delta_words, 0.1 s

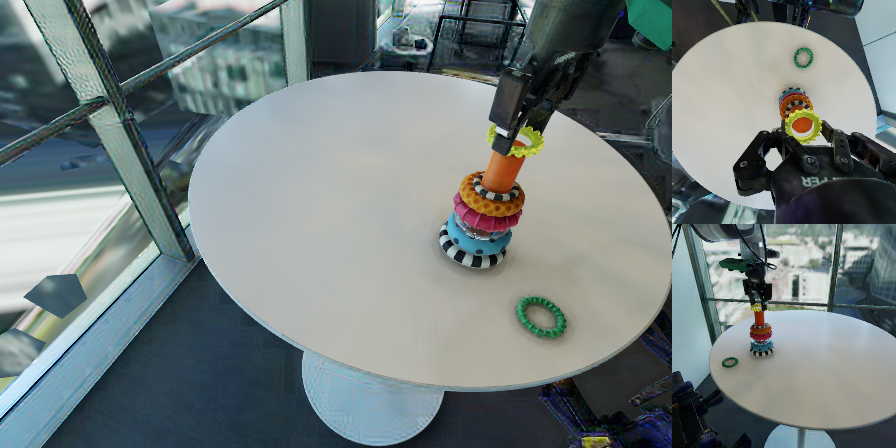R 230 243 385, 0 100 0, -80 0 -59, 64. Camera 449, 1 72 70, 100 -1 0

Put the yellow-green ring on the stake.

R down 4 near 1 tipaway 0 close 17
